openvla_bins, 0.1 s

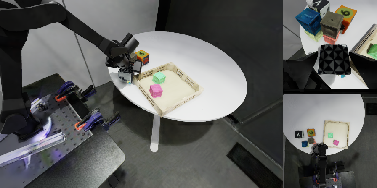R -84 -155 668, 8 0 100, 97 22 -7, 86. Camera 514, 7 -62 -78

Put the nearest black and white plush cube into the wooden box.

128 128 130 128 128 128 255
